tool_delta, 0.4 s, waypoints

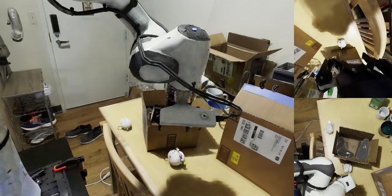R 99 388 488, -1 96 27, -100 -1 3, 85. Camera 594, 1 48 88, 100 -3 0

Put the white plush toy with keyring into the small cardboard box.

R515455586494495474501
